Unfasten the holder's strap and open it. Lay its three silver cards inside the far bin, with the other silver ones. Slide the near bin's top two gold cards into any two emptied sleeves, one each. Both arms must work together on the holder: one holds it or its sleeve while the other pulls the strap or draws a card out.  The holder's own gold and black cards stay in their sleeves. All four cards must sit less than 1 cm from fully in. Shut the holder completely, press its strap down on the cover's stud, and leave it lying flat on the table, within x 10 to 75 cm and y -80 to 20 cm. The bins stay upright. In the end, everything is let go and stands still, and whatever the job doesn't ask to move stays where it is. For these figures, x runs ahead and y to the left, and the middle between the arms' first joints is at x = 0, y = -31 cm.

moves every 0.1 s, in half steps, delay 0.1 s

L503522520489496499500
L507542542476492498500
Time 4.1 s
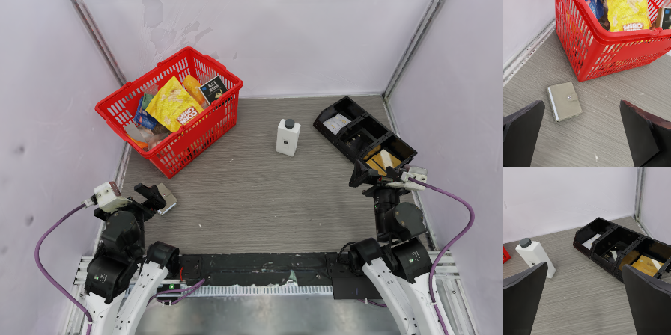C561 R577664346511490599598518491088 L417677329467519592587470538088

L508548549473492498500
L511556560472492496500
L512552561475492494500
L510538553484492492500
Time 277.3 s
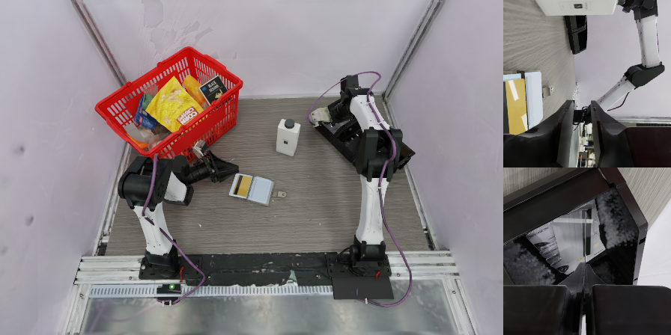C561 R581727434481590539469457585000 L481712370588506547506400500020

R491488507510498500500
R491494505508498501500
R491496502507498499500
R490498497
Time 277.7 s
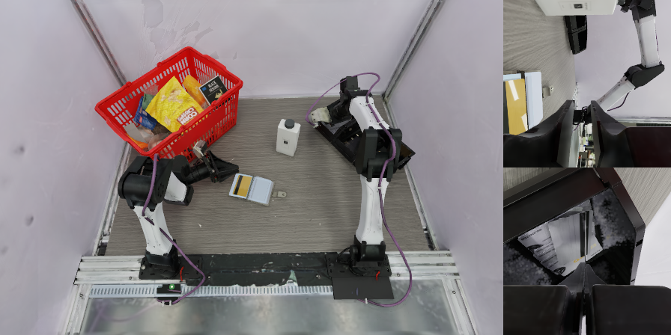C561 R581728436482589542469454583000 L481712370588506547506400500020

R491498495503498500514
R491496492501498502508
R490494490500498503507
R491490495
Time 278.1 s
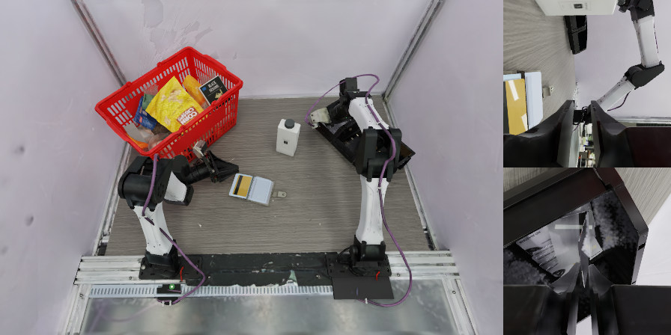C561 R581729436482589543469454583009 L481712370588506547506400500020

R491488495
R491490495
R491490495
R492486496504498502506
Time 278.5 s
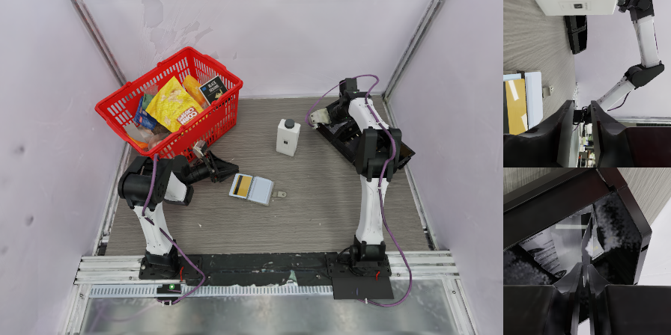C561 R581730435482589541469455584007 L481712370588506547506400500020

R491480502504498502506
R494476505507500502505
R497476510507500502500
R499484508
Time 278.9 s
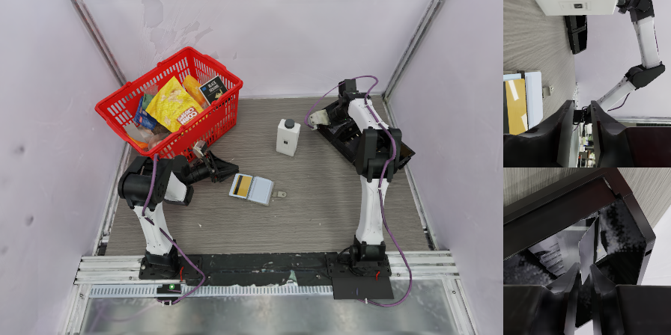C561 R580729434482589541469455584013 L481712370588506547506400500020

R501492507
R502498506
R501500504
R502500503
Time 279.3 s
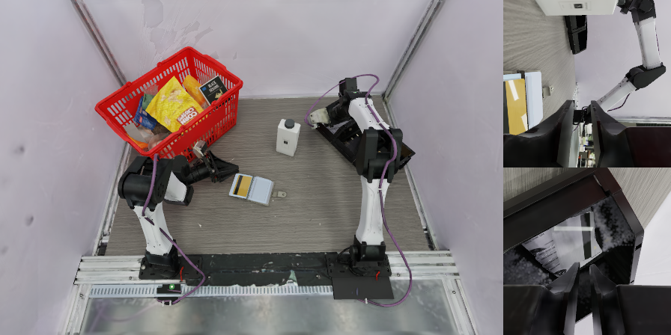C561 R580727435481588543469453583013 L481712369588506547506400500020

R502500503
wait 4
R501474504
R501450504
R500426500
R500424487492500499500
R507426467486500498500
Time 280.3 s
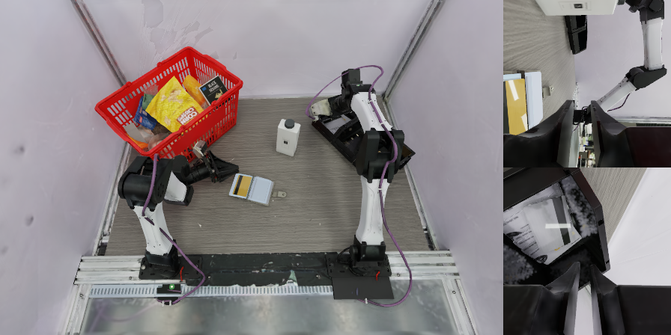C561 R580713440481584550469446579013 L481712369588506547506400500020

R513428452482500499500
R525472435472514504500
R532504424466526508500
R545540415461538515500
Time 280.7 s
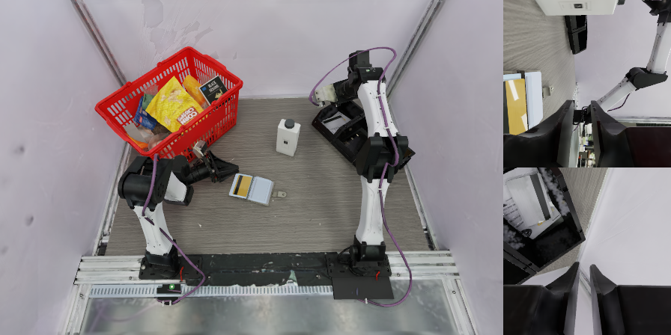C561 R580698437481583552471445578013 L481712369588506547506400500020

R557542408463546518500
R565534404466552518505
R567522403472554519505
R563514408476554518506
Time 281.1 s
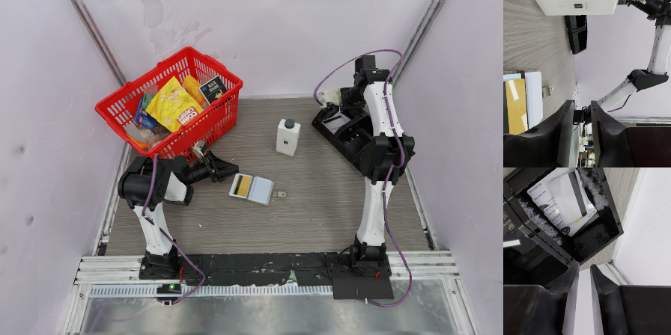C561 R588702425483589542495456590017 L481712369588506547506400500020

R560518408476552518500
R558522412476552518500
R558526412475552520500
R556528412475552520500
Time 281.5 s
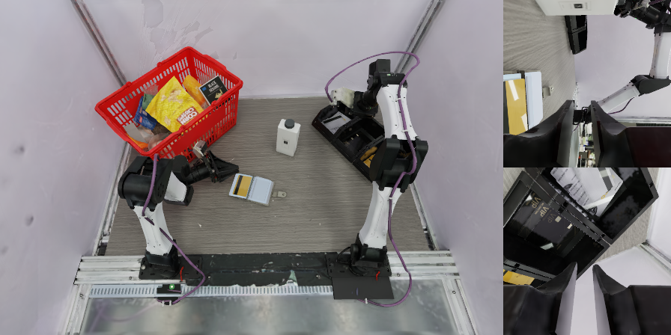C561 R596702414486591539521464591020 L481712369588506547506400500020

R555528407473552521500
R551528402473552521505
R548526402472552522505
R547526401472550522505
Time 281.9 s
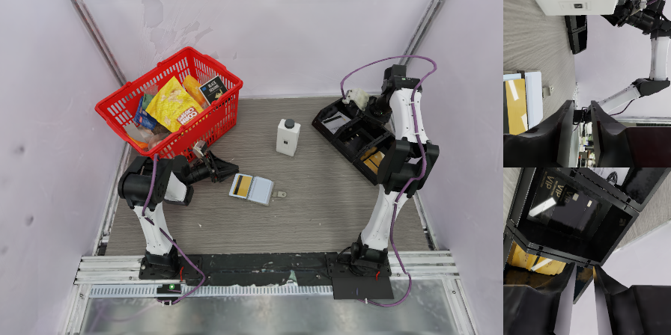C561 R604703404488593536546473585024 L481712369588506547506400500020

R545526402473550524500
R541528403473548524500
R534526410473542521500
R524522420476536518500
